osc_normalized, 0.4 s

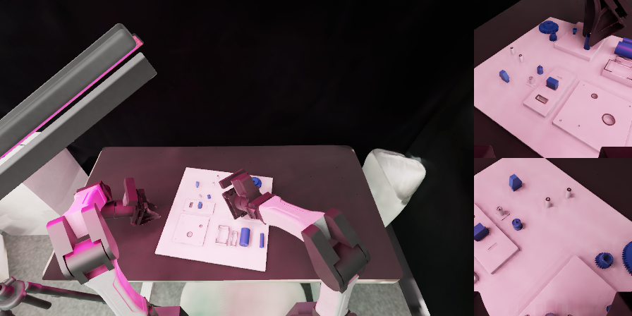R 367 -6 53, 56 37 -74, 55 -83 0, 38. L 347 286 75, 33 -82 -48, -93 -38 0, 28. Camera -89 2 882, 65 -1 -76, -3 -100 -1

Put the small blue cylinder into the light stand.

[0.000, 0.000, 0.000, 0.000, 0.000, 0.000, 0.03, -0.006, 0.002, -0.001, 0.000, 0.006, -0.002, 0.23]
